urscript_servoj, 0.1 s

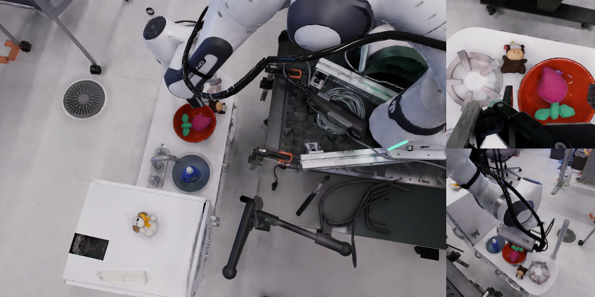R joints -2 57 -3 -96 2 137 -19, 561 -52 203, -29 1 -96, -22 97 8, 82. Camera 396 396 1221, 6 -26 -96, -98 -21 0
servoj([-0.0407, 0.9994, -0.0491, -1.6681, 0.0371, 2.3829, -0.3403])
rq_move(16)

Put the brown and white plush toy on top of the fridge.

servoj([-0.2204, 1.0312, 0.0502, -1.7279, 0.1026, 2.5410, -0.5578])
rq_move(17)
